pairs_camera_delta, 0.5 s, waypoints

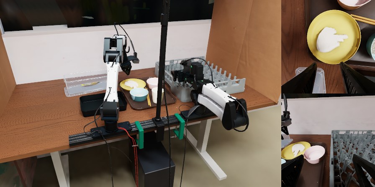R 237 -137 1296, -37 -38 84, 93 -17 33, 91. L -93 -148 1414, 18 73 66, 36 58 -73, 44. Camera 688, 0 -87 -49

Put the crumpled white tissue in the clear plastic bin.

R: position x=+0 y=+0 z=+0 rotation rx=+0.1 ry=+0.0 rz=+0.0 | L: position x=+16 y=+8 z=-10 rotation rx=-0.8 ry=-21.7 rz=-14.1 grip=+1
